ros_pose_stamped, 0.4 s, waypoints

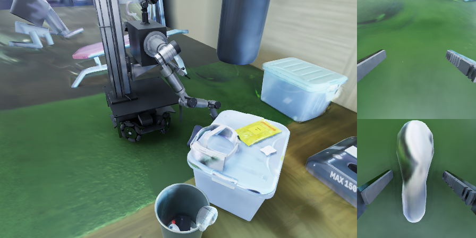R 548 -374 33, 41 -17 -90, -15 -98 12, 76. L 595 389 217, 75 0 -66, -2 -100 -2, 92. Base. Camera -354 -1460 1104, 35 75 -56, 91 -42 0
right_pose: {position: {x: 0.5482, y: -0.3739, z: 0.0335}, orientation: {x: 0.972, y: -0.060, z: 0.214, w: 0.077}}
right_gripper: {position: 0.0763}
left_pose: {position: {x: 0.5952, y: 0.3888, z: 0.2172}, orientation: {x: -0.910, y: 0.012, z: -0.413, w: 0.008}}
left_gripper: {position: 0.0920}
base: {forward: 0.0000, left: 0.0000, turn_left: 0.000}

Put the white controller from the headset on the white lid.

right_pose: {position: {x: 0.5527, y: -0.3751, z: 0.0238}, orientation: {x: 0.972, y: -0.059, z: 0.214, w: 0.077}}
right_gripper: {position: 0.0355}
left_pose: {position: {x: 0.5951, y: 0.3890, z: 0.2175}, orientation: {x: -0.910, y: 0.012, z: -0.413, w: 0.008}}
